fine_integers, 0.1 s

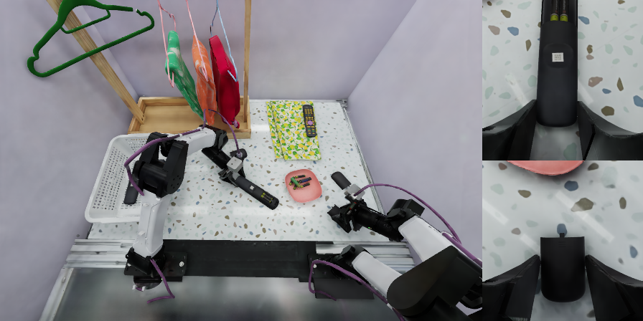R 176 -347 20, 54 46 -70, 65 -76 0, 50. L 304 31 20, -50 -75 -44, -83 55 2, 46. Camera 29 26 703, 47 0 -88, 1 -100 0
17571,-34736,1954,-25093,-9242,-10553,5016,30358,3070,1974,9940,-18198,5958,4649

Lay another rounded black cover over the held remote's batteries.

16814,-32784,4766,-24971,-9426,-10503,864,30362,3067,1970,9932,-18205,5980,26
